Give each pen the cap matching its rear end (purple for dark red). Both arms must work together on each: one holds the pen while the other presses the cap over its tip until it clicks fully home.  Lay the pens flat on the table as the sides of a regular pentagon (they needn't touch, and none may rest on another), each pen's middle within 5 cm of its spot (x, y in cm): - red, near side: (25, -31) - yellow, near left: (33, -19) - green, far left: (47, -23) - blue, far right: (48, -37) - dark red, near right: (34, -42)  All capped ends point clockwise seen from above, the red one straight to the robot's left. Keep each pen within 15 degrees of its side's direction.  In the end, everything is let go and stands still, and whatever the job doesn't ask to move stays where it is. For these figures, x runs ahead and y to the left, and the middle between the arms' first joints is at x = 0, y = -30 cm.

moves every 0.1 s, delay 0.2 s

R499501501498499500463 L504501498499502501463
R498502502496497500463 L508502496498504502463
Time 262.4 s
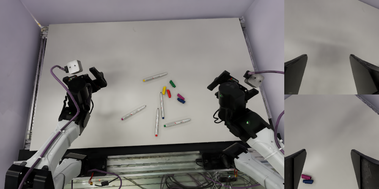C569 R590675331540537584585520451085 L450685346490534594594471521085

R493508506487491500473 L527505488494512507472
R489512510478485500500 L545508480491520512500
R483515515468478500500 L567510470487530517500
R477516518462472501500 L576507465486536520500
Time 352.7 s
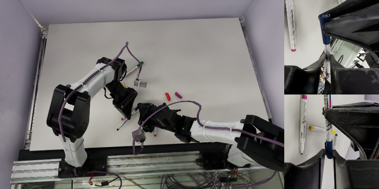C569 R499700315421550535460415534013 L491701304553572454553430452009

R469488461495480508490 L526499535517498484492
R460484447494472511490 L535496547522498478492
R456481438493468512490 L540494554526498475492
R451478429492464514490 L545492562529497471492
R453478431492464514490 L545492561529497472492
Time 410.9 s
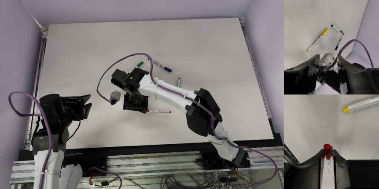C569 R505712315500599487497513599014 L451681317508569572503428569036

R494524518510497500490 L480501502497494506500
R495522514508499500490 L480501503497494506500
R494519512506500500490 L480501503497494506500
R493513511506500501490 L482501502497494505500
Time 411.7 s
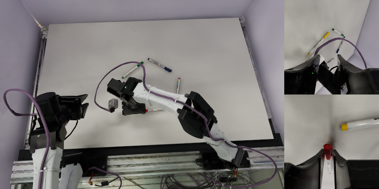C569 R504719317503600494490506599014 L447681317504571570503430571036

R496504508505501501500
R496504507504501500500
R498504505
R498502503
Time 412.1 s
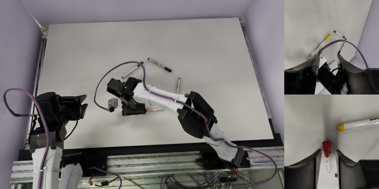C569 R504719319502600497490503599027 L446682317502572569504431572036

R498500502
R498498501
R498498501
R498498501
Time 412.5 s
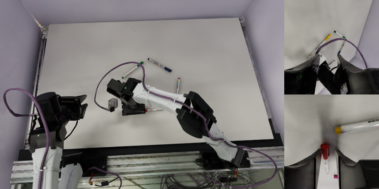C569 R504720319503600498490502600026 L446682317502572569504431572036

R498498501
R498498501
R498498500
R498498500
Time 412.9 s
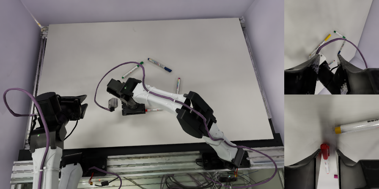C569 R504720319503600498491502600026 L446682317502572569504431572036

hold
hold
hold
hold
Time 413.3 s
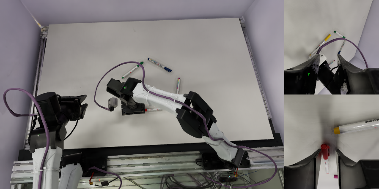C569 R503720320502600499491501600026 L446682317502572569504431572036

hold
R500497499
R500493500
R500480500
R500468500
R506462500499501500500
R513461499499502499500
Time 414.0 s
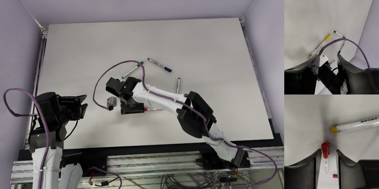C569 R502718320501600500491500600026 L446682317502572569504431572036

R536469504498508498500
R554472511499514498500
R575471521500521500500
R586471528501526501500
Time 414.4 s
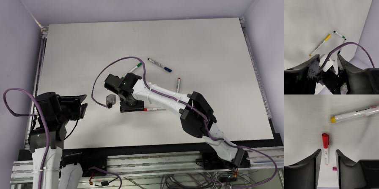C569 R504712321503600499493501600026 L446681317502572569504431572036

R588474531502528503500
R585478531503527503500
R584483529503526502500
R584484527503526502500
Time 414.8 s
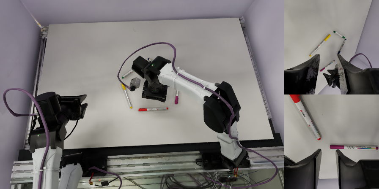C569 R534705333504600496524503597026 L446681317502572569504431572036

R581485525503524501500
R578485523502523501500
R560486516502517501500
R543488509501511501500
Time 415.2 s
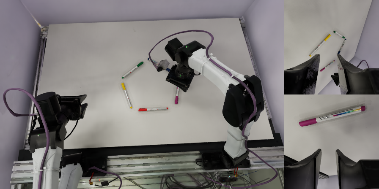C569 R557702342502600496549502587026 L446681317502572569504431572036

R521489503502504501500
R507489499
R502489498502497501500
R501489497502497501500
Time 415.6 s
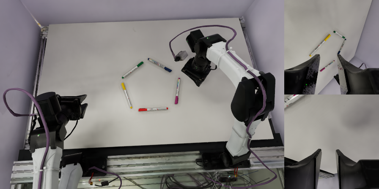C569 R571702347502600497562502578026 L446681317502572569504431572036

R501489497502497501500
R501489498502497501500
R501489497502497501500
R501492497
R501496496
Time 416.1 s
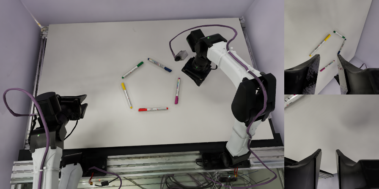C569 R571700348501600499561501579026 L446681317502572569504431572036

R501501496
R501505496
R501505497
R500505497
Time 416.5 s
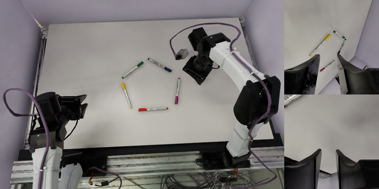C569 R571698348500600501560499580026 L446681317502572569504431572036

R500504498
R500504498
R500503499
R500503500
